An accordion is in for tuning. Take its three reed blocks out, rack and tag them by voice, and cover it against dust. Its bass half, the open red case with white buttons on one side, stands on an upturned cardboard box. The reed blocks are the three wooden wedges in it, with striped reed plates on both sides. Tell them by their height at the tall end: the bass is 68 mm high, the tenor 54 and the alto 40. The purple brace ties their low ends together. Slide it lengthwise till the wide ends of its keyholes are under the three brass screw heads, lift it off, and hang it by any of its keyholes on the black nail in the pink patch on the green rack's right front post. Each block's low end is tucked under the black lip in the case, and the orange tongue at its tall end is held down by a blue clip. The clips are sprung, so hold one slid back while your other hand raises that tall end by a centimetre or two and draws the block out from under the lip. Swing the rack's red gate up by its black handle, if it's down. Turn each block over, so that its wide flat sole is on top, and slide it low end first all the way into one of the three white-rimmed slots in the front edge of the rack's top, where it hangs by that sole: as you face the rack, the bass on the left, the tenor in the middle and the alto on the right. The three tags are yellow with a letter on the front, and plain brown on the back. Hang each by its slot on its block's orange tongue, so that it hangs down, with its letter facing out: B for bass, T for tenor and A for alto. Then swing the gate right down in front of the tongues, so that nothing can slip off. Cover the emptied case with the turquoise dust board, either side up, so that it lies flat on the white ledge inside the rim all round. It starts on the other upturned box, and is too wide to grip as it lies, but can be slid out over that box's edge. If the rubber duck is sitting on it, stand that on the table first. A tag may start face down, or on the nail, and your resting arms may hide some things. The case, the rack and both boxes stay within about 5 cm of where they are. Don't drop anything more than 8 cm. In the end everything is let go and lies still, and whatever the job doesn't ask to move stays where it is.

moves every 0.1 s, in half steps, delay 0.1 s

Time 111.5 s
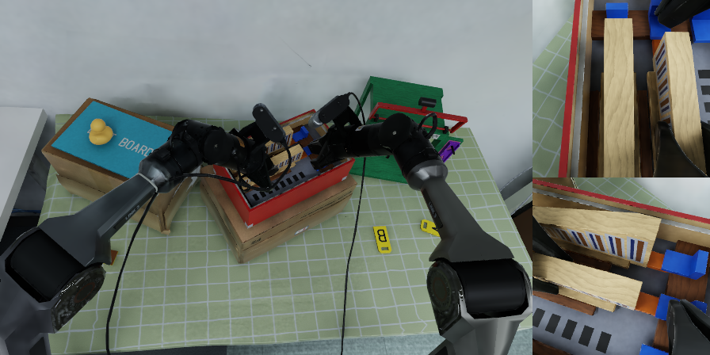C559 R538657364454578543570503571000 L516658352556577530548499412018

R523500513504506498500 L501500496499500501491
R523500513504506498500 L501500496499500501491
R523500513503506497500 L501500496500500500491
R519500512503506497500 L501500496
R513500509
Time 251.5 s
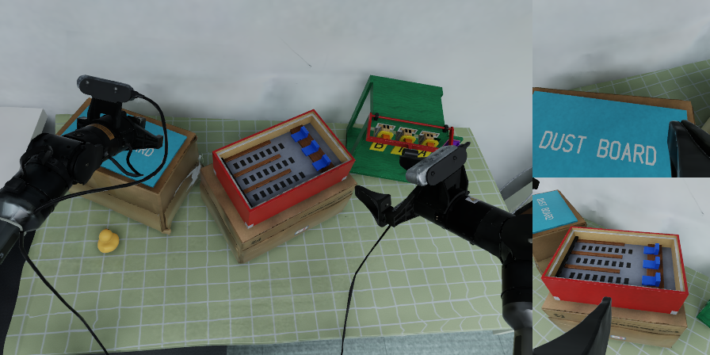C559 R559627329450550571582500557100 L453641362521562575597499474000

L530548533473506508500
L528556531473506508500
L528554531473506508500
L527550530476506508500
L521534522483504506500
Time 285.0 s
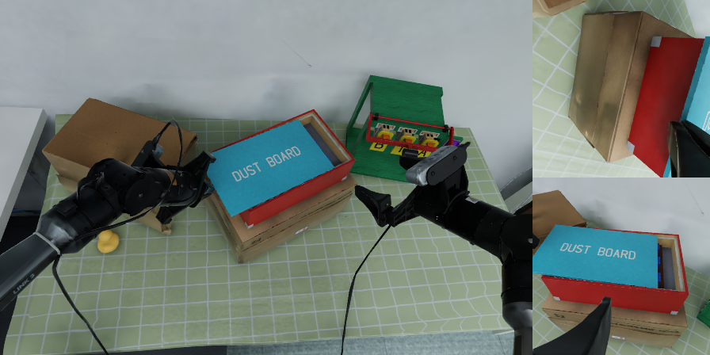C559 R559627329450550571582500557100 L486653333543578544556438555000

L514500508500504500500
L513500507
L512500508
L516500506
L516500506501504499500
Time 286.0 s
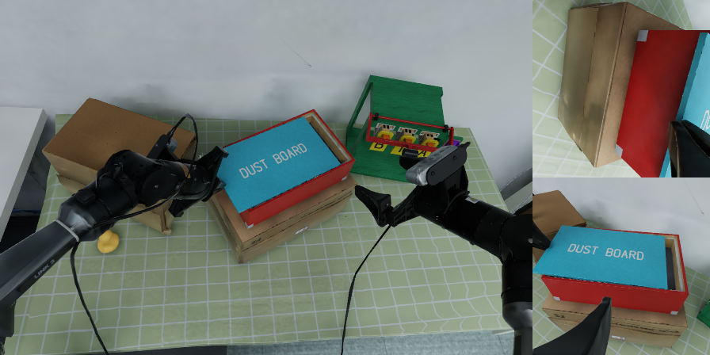C559 R559627329450550571582500557100 L491653336545578543557438554000

L517500508
L517500508
L517500508501504499500
L516500506
L516500506
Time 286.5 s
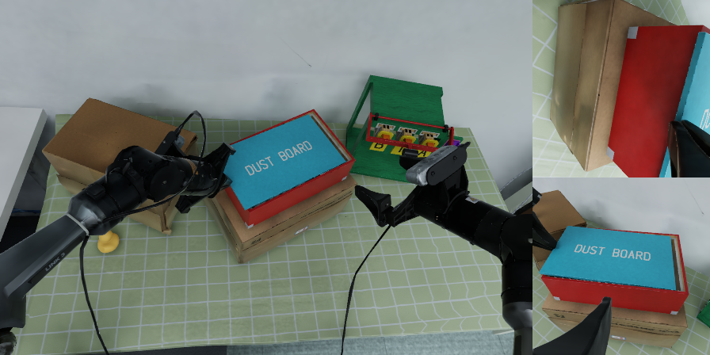C559 R559627329450550571582500557100 L494653338546578543557437553000

L517502508
L516502506501504499500
L510504504
L506506500
L504506501
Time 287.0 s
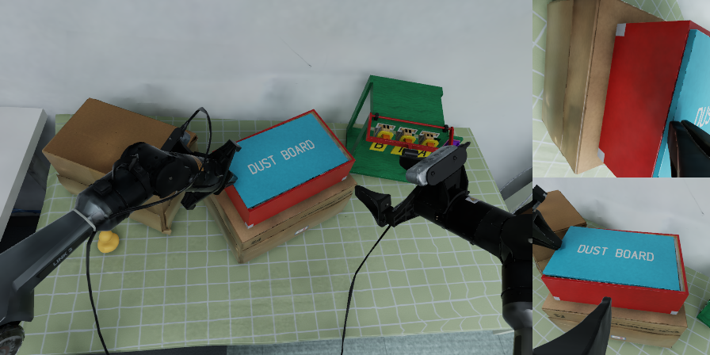C559 R559627329450550571582500557100 L496652339547577543557436552000

L503506500
L503506500
L503506500
L503506500
L500506500
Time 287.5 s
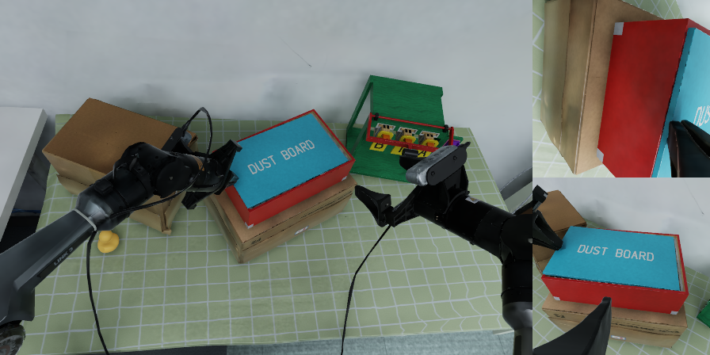C559 R559627329450550571582500557100 L497652339547577543557436551000

L499504499
L499504499
L499504499
L499504499
L499504499
L499504499
L499504499
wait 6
L491496497500498500500
L486488498503496500500
L479490494
L474492490499496501500
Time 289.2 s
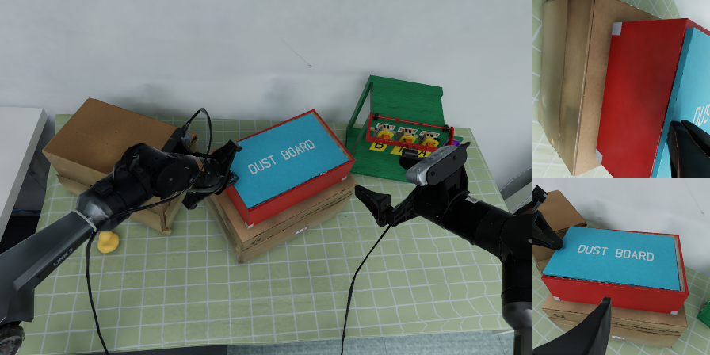C559 R559627329450550571582500557100 L496652339548576544557435550000

L474494490
L474494490
L480494495499496501500
L487492502
L492482506
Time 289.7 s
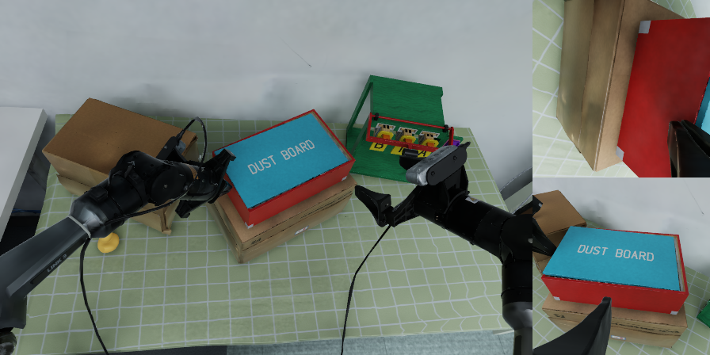C559 R559627329450550571582500557100 L493657336545579541559439554000

L492478509504496498500
L495474512506496497500
L495472512506496497500
L495472512507498495500
L495472512507498495500
L496472510506498497500
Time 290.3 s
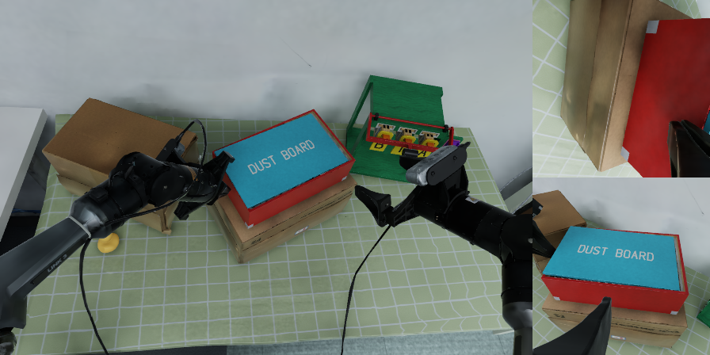C559 R559627329450550571582500557100 L492657336545580540558440555000

L500474508506498497500
L502480504
L500492500
hold
hold
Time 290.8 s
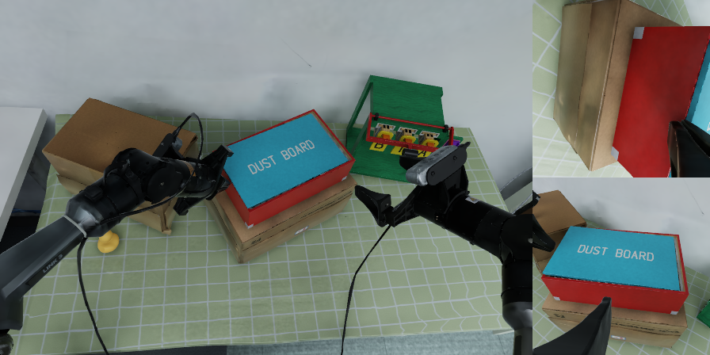C559 R559627329450550571582500557100 L493654337546578543557438553000

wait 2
L506500500
L511500502500502500500
L516500504
L519502504500504500500
L520508502
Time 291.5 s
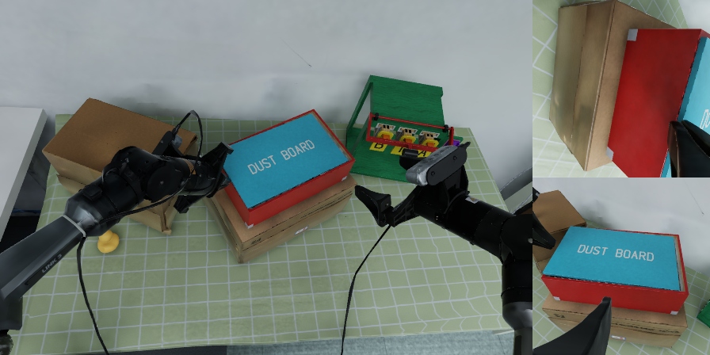C559 R559627329450550571582500557100 L493652338546577544556436553000

L520512502499506501500
L521512503
L521510503
L517510502
L513510498
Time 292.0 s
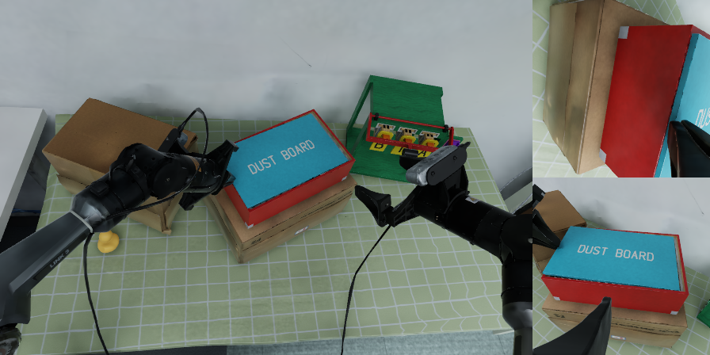C559 R559627329450550571582500557100 L495652339547577544556436552000

L511510497
L510510495
L508512497
L507510498
L504508498
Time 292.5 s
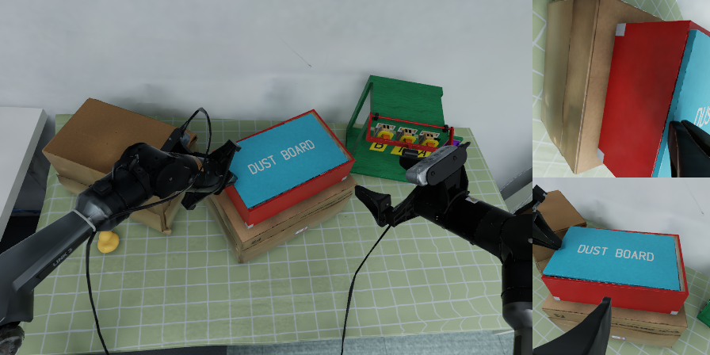C559 R559627329450550571582500557100 L496652339547577543557436552000

L503508497
L500508497
L500508497
L500508497
L500506497
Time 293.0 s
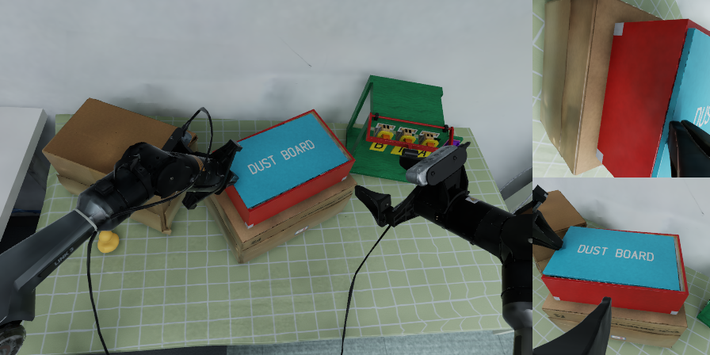C559 R559627329450550571582500557100 L496653339547577543557436551000

L500506497
L500506497
L500506497
L500506497
L501506499
L501504499
L500504497
L501504499
L500500500
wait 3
L494492500501500499500
L489484500504498496500
L484486496511502488500
L480488492516506480500
L479488494519508474500
L477488495522510471500
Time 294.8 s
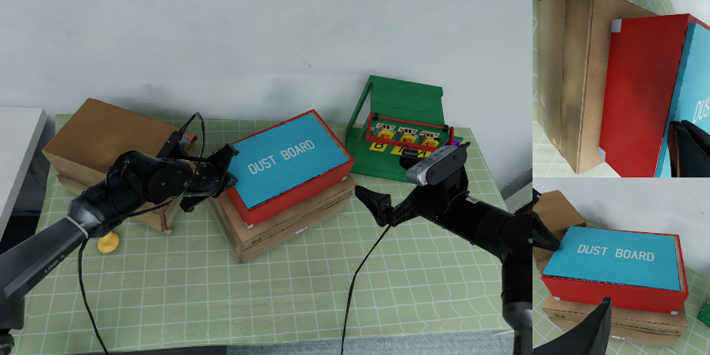C559 R559627329450550571582500557100 L495654337554572544556430546000

L477482501526510469500
L478468507530508468500
L476458514534504466500
L475458515533502468500
L478466518527498476500
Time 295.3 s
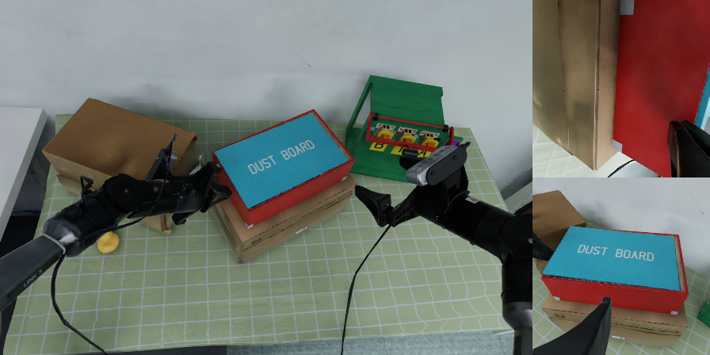C559 R559627329450550571582500557100 L494657334572555543545416532000

L484470518521496484500
L494470516514496491500
L501472514510496495500
L501476514507496495500
L505476515507496495500
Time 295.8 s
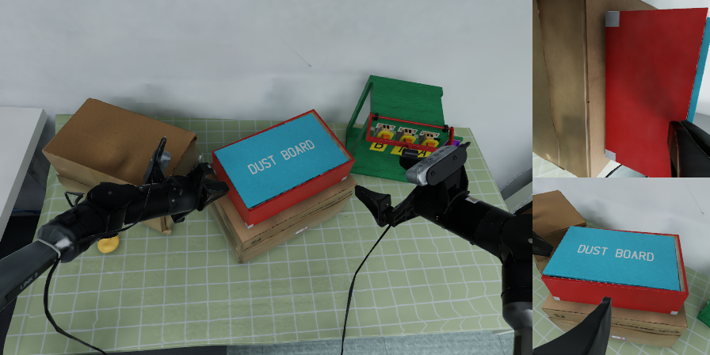C559 R559627329450550571582500557100 L493656335575548546540412527000

L506474520507496495500
L505472518507494495500
L499470518508494497500
L495472517507494498500
L494472519507492498500
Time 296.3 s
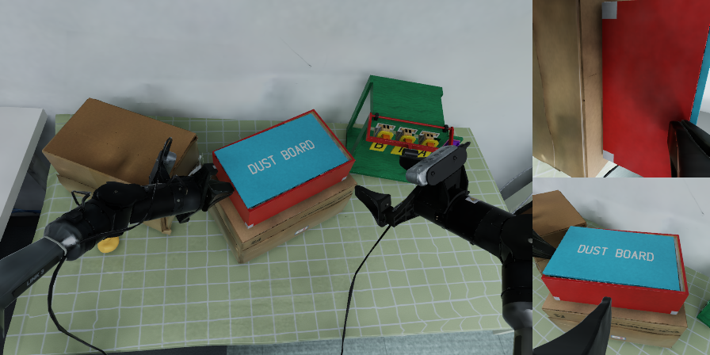C559 R559627329450550571582500557100 L495656336576547545540412526000

L492472517507492498500
L491474516507494498500
L493478513506494497500
L493482507504496498500
L493486507
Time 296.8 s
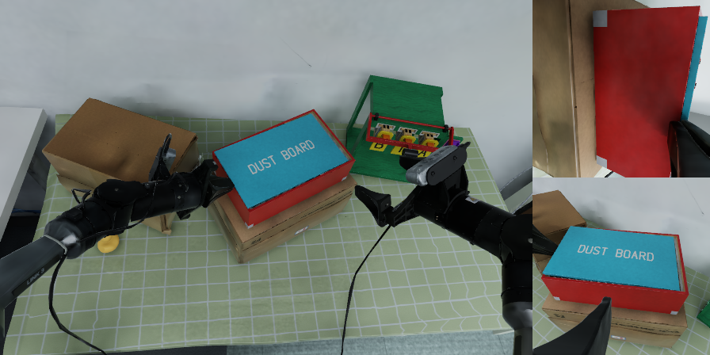C559 R559627329450550571582500557100 L495655337574547548539412526000

L496488504
L496494502
hold
hold
hold
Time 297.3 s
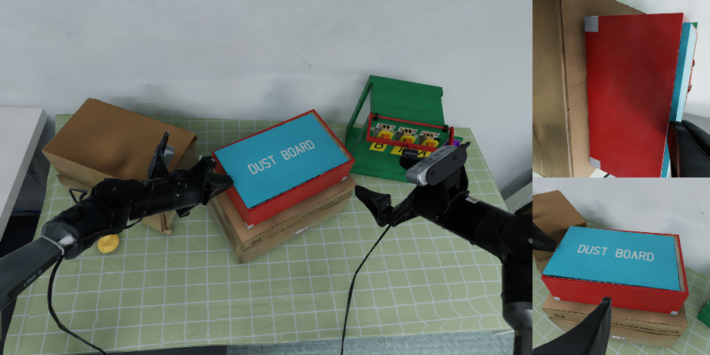C559 R559627329450550571582500557100 L495653338574545549538411525000

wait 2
L504504501
L510504504
L513504507500502500500
L514504508
L520506508500504500500
L521508506
L519508504
L514508502
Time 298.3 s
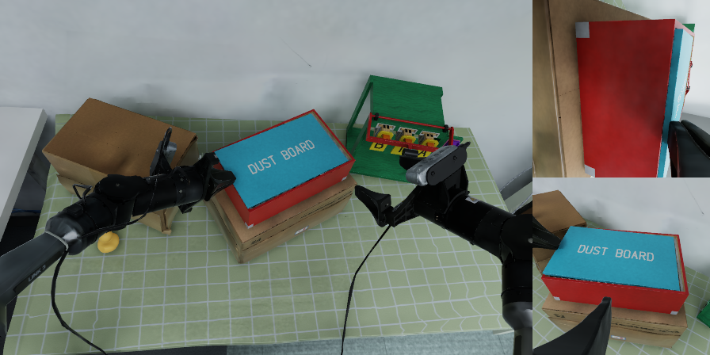C559 R559627329450550571582500557100 L496652340575545549538411524000

L510508501
L510508501
L508508500
L508508500
L508506500
L506506500
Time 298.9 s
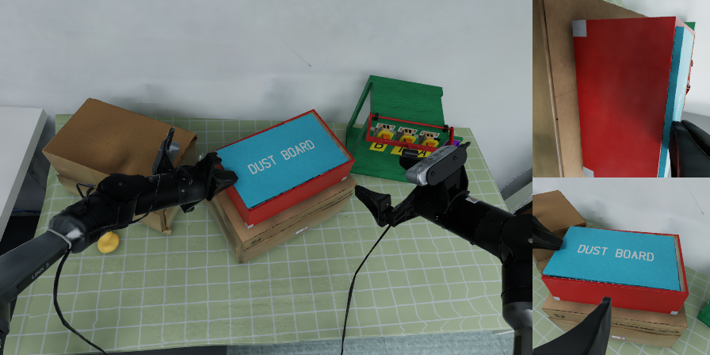C559 R559627329450550571582500557100 L497653340575545549538411524000

L503506500
L501504499
L501504499
L499504499
L499504499
L499504499
L499504499
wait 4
L494494497
L489486498501498501500
L484490494492496512500
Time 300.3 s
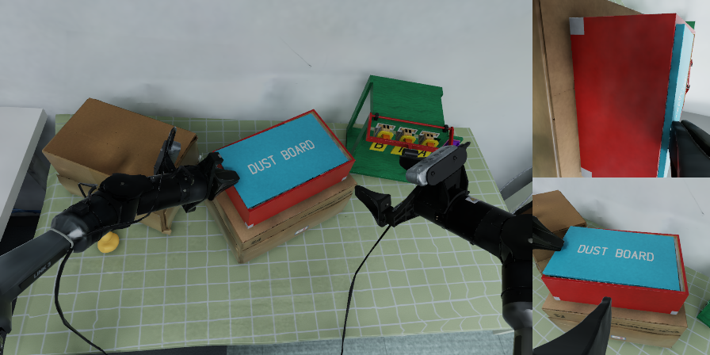C559 R559627329450550571582500557100 L498653340575545548538411524000

L481492488485494522500
L478494488481492529500
L475496488481492532500
L474498487479492532500
L475494485477490531500
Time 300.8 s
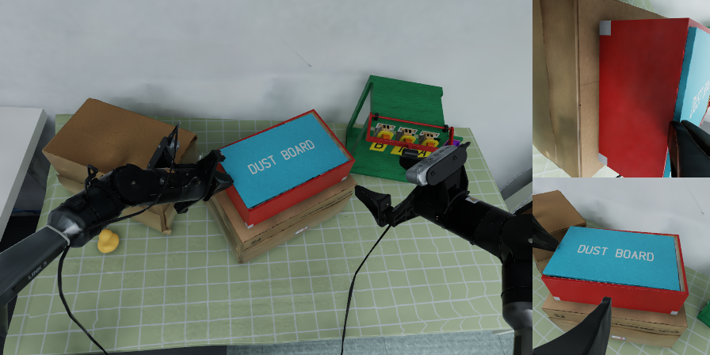C559 R559627329450550571582500557100 L494654337563565543553424537000

L478492488478490529500
L480496489478490529500
L486502495487492520500
L491506497492494512500
L502500504
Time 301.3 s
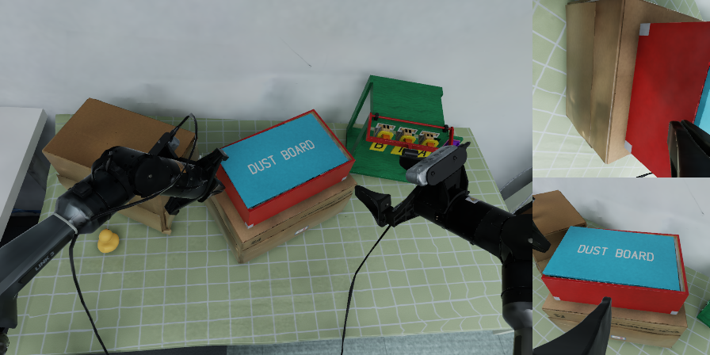C559 R559627329450550571582500557100 L490656335547580536563440549000

L510494507
L512488508
L512484508
L515484511
L513484509
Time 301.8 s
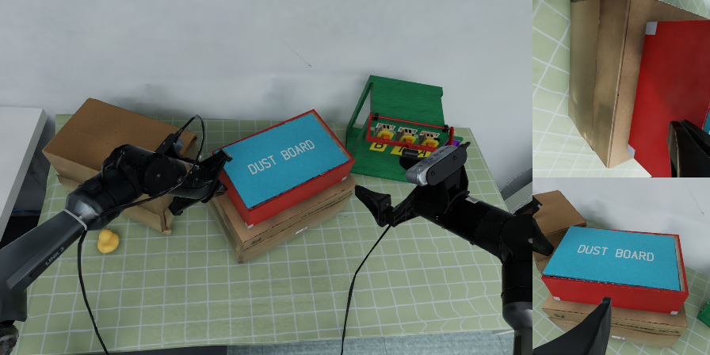C559 R559627329450550571582500557100 L492657336547581535564441550000

L507484507
L503484503
L503484503
L503484503
L501484501
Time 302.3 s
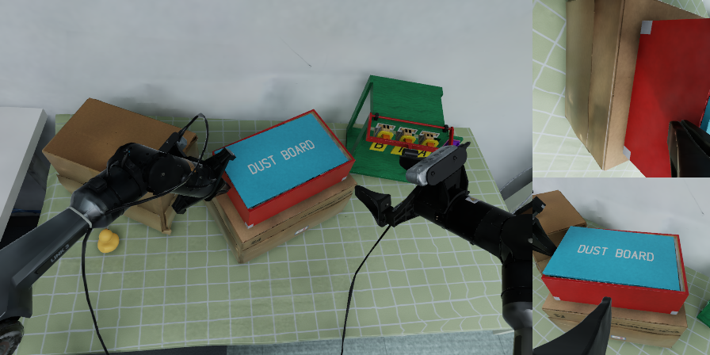C559 R559627329450550571582501557100 L493657337547581535564441550000

L500486503
L500490500
L500492500
L500494500
L500494500
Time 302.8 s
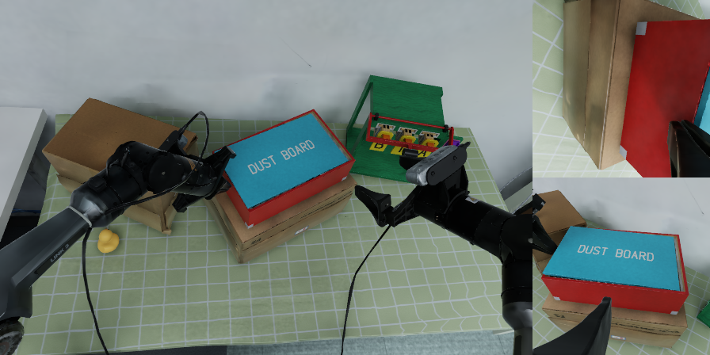C559 R559627329450550571582501557100 L493655337547581536563441550000

L500496500
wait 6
L501498501
L506496503
L509496505503502500500
L513498507
L513502507
L512504508
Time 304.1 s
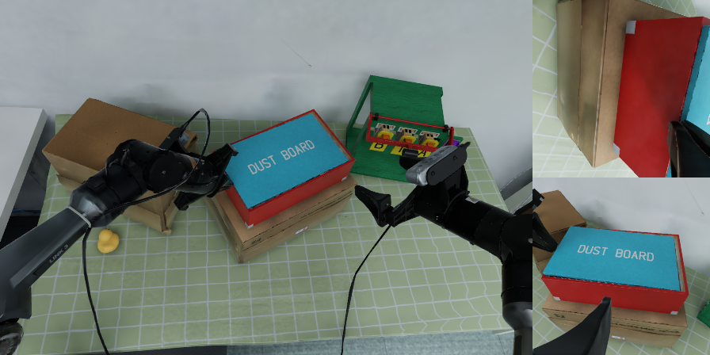C559 R559627329450550571582501557100 L495653337548579538563439548000

L510508510500500500500
L509510508
L507510507
L506510505
L505510507
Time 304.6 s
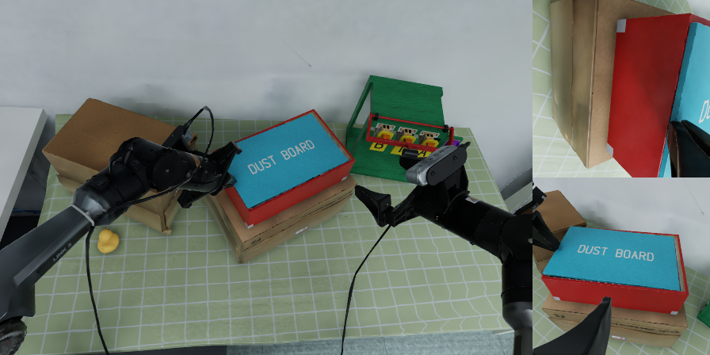C559 R559627329450550571582501557100 L496653338548579538563439547000

L503512506
L503512506
L503510506
L502508504
L500508503
L499510501
L500508500
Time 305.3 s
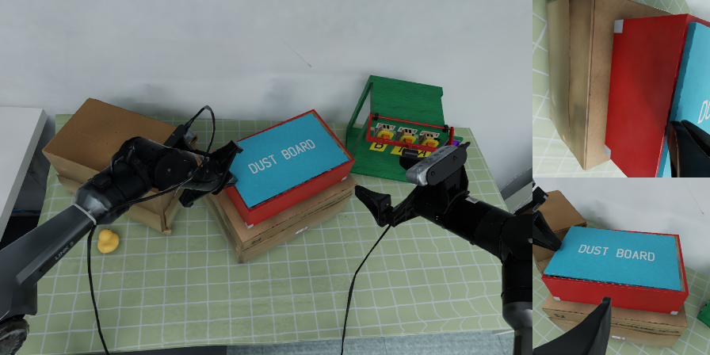C559 R559627329450550571582501557100 L496653339549579538563438547000

L500508500
L500508500
L500506500
L499506499
L499506499
L497506500499502501514
L500506500499502501510
L499506499497500500506
L497508497
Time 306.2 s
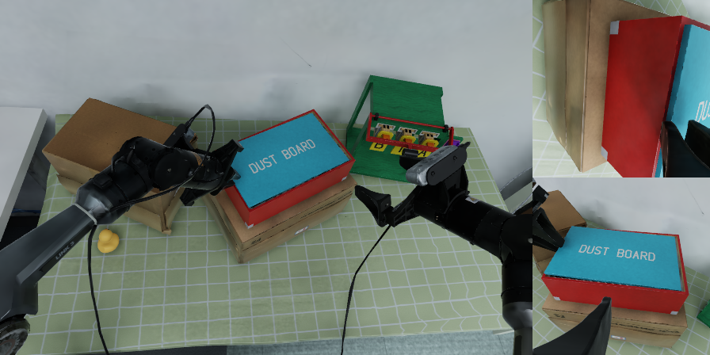C559 R559627329450550571582501557100 L497652339549578539562437547010

L497508497
L497508497
L497508497
L497508497
L497508497
L497508497
L497508497
L497508497
L497508497
L497508497
L497508497
L497508497
L500506500
L504506501
L509504503499502501500
L509504503
L507500501
L506500497
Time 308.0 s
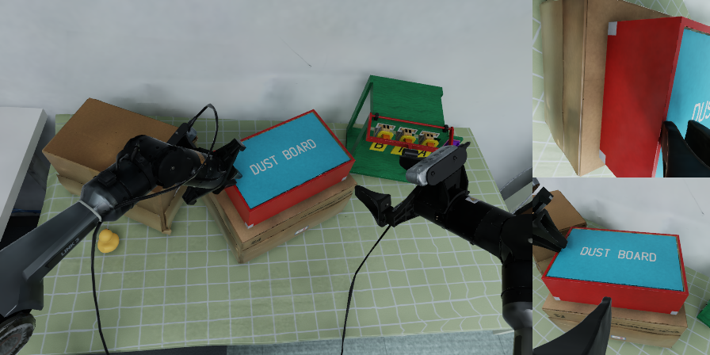C559 R559627329450550571582501557100 L498653340549578538563438547010

L501498496
L500498494
L500498494
L500498494
L500498494
L501498496
L501498496
L501498496
L501498496
L500498497
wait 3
L493478496
L484458494
L475438488501500499540
L467418486503498497540
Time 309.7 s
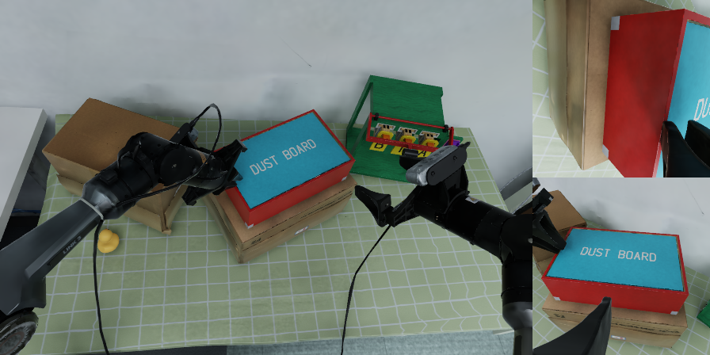C559 R559627329450550571582501557100 L497652337547581534566442548024

L458400483508496494526
L450390481510496493507
L461416489510496495500
L476444500510496495500
L486464509508494494500
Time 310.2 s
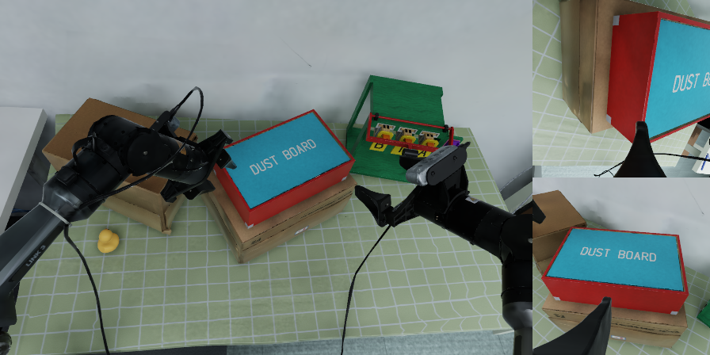C559 R559627329450550571582501557100 L491640333548581533566442548049

L490470510508494494500
L492470512508496494500
L492470512510496495500
L493474510508496494500
L496482507507498495500
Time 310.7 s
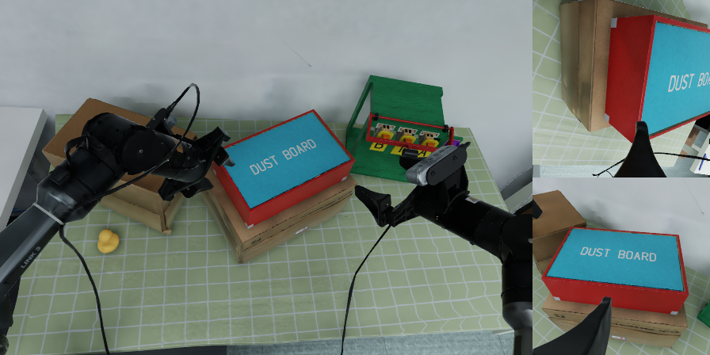C559 R559627329450550571582501557100 L490638333548581535565441548049

L499490507
L502496504
hold
hold
hold
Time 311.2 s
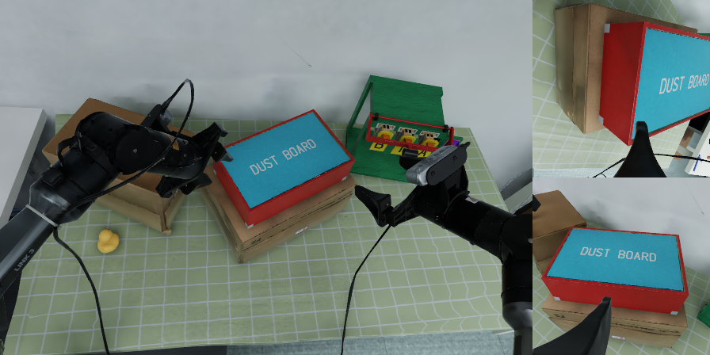C559 R559627329450550571582501557100 L490636334549579538563438547049

hold
hold
hold
hold
hold
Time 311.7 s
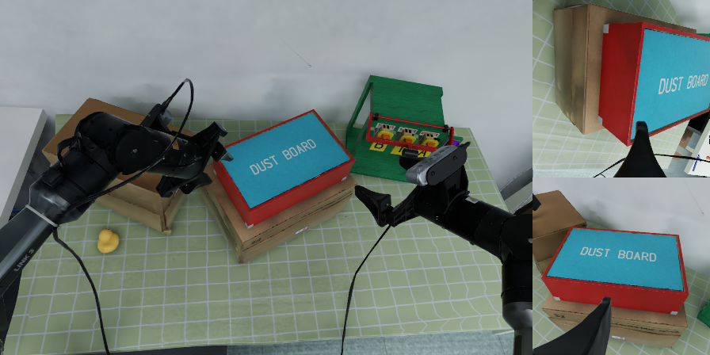C559 R559627329450550571582501557100 L490636334549579538563438547049

hold
hold
hold
hold
hold
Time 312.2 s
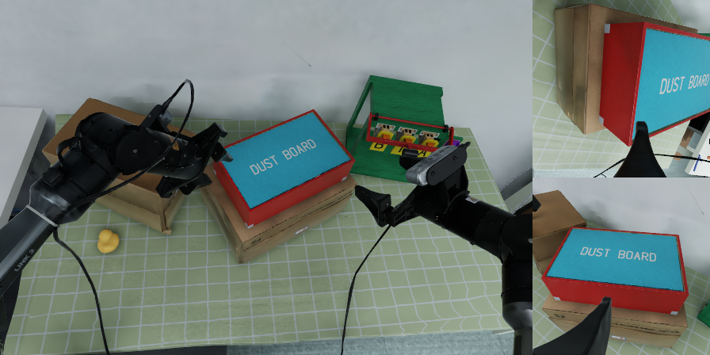C559 R559627329450550571582501557100 L490636334549579538563438547049

hold
hold
hold
hold
hold
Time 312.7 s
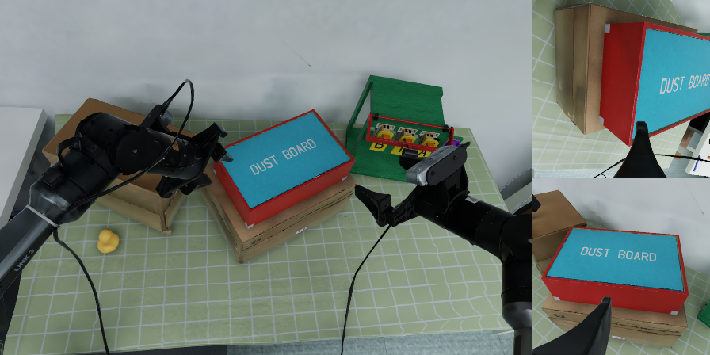C559 R559627329450550571582501557100 L490636334549579538563438547049

done
